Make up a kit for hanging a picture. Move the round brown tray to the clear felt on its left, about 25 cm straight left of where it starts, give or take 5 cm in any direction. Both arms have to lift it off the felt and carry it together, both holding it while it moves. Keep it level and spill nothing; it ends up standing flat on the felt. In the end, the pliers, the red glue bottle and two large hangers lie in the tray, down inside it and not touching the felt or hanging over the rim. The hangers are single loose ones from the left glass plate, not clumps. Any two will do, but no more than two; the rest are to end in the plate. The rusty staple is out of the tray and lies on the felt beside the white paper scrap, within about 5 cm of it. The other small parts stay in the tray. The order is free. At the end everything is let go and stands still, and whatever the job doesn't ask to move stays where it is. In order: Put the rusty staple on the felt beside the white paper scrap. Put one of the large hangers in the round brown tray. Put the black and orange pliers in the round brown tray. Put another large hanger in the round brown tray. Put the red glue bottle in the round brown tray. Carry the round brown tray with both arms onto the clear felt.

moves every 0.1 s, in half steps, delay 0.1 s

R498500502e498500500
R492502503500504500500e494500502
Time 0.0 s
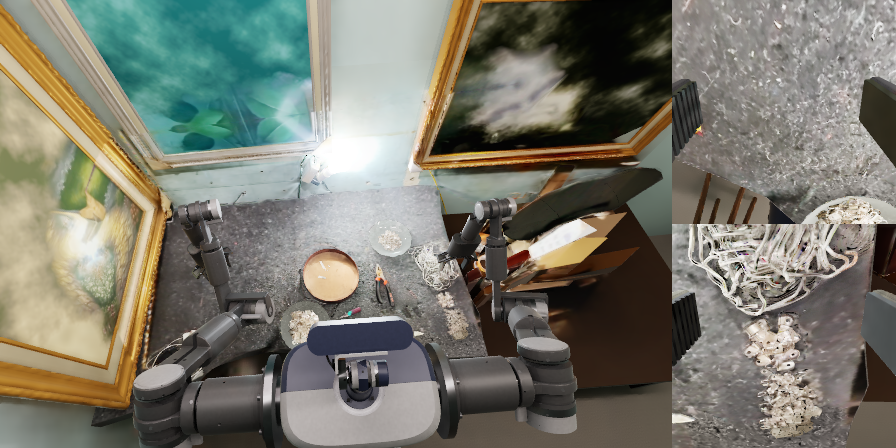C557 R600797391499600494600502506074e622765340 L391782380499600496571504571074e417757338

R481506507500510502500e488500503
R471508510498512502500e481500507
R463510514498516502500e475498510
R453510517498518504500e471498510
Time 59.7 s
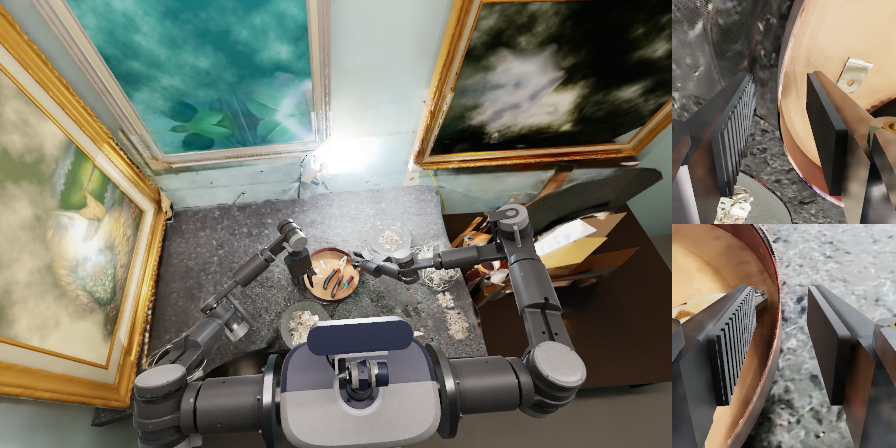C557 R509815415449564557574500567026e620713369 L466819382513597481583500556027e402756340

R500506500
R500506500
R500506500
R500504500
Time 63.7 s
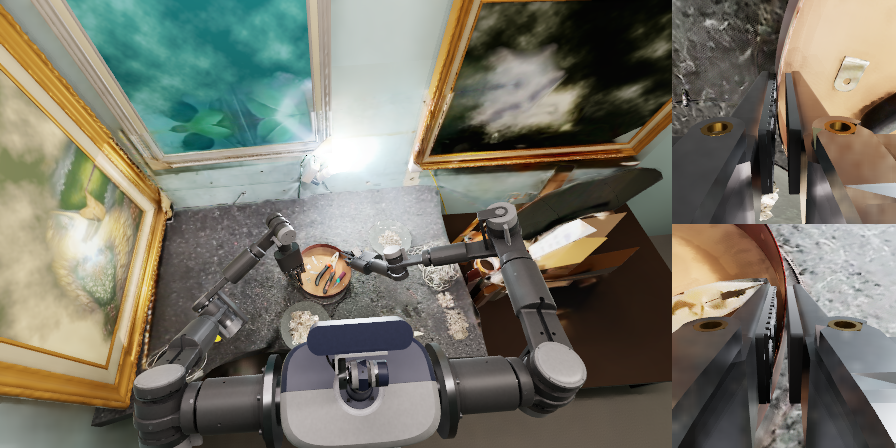C557 R499813417449564557575501566005e611712371 L457813384514597481584499554005e396754341

R472500504 L472500506
R472500502 L472500506
R472500502 L472500504
R472500502 L472500504
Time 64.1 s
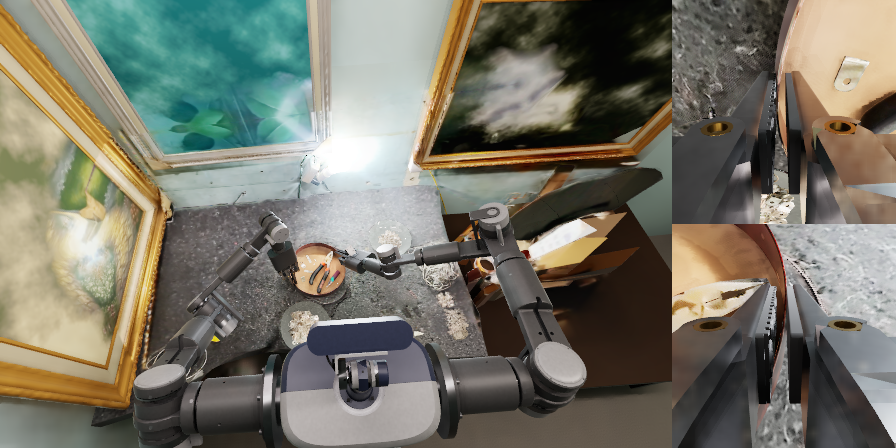C557 R494812418449564557575501566005e605712371 L451813385514597481584499554005e392754341

R472498502 L472502504
R472498502 L472502504
R472500502 L472500502
R470500500 L472500502
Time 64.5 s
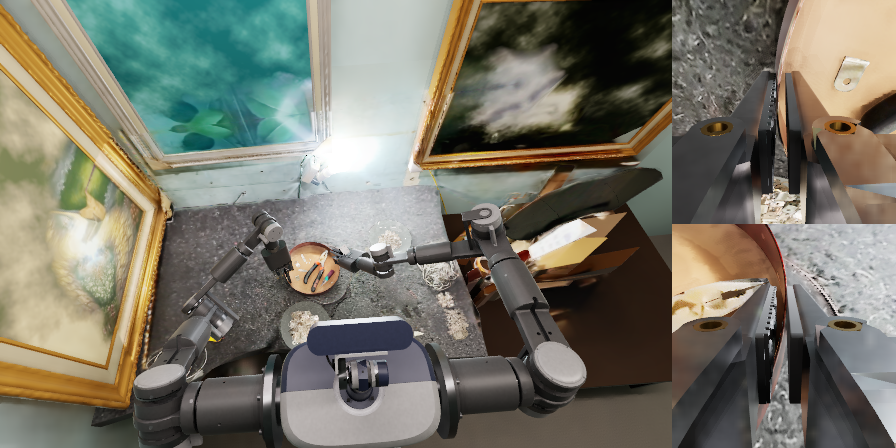C557 R488812419449564557575501566005e600713371 L446813386514597481584499554005e388753340

R470500498 L472500502
R470500500 L470500502
R470500498 L472502502
R470500498 L472502500
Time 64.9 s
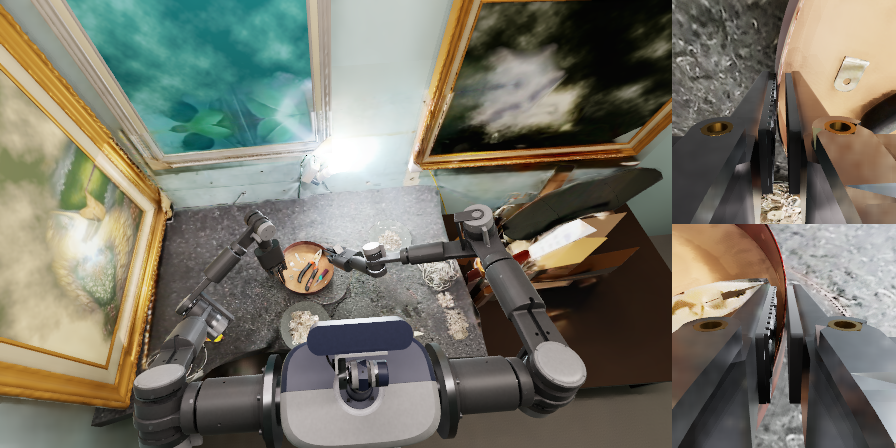C557 R482812419449564557575501566005e595713370 L440813387514597481584499554005e384753339

R470500498 L472500500
R472500496 L470500500
R470498496 L472500498
R470500496e484520493 L472502498
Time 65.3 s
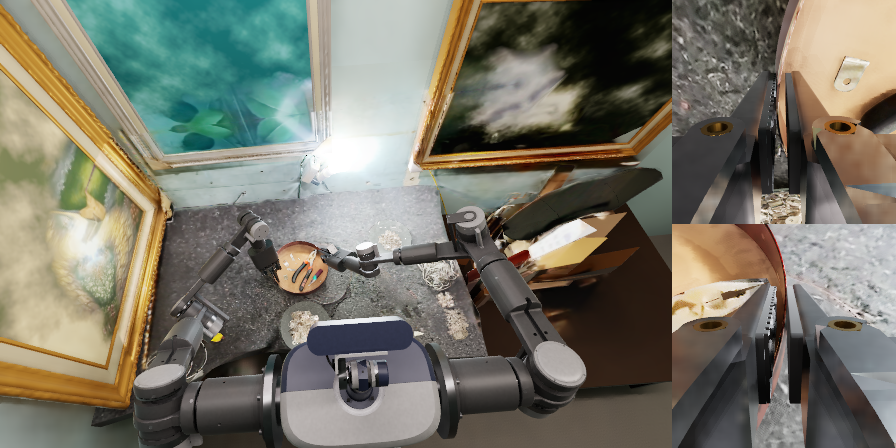C557 R477812419449564557575501566005e590715370 L434813387514597481584499554005e380753338

R470500494e486524493 L472502498
R472502494 L470500496
R472500494 L470500496
R470500494 L472502496
